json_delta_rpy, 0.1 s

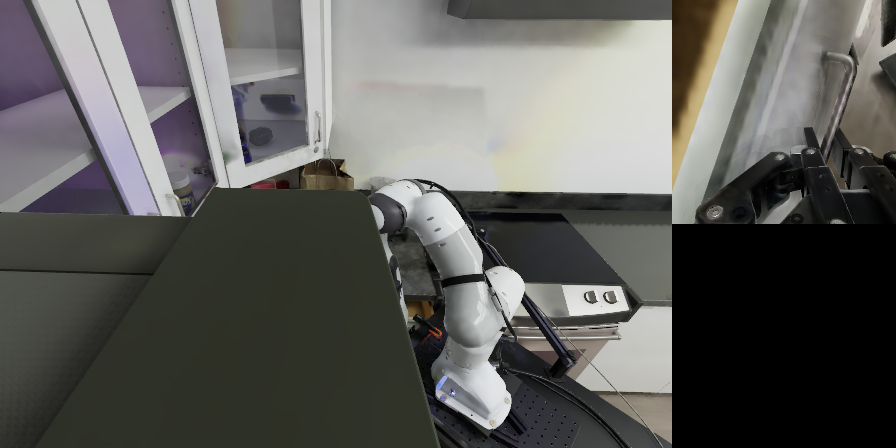R 304 -34 -128, 12 -60 -79, -83 38 -41, 17. Camera -127 609 989, 59 -55 -59, -68 -73 0

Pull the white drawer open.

{"arm": {"grip": 0.00}}
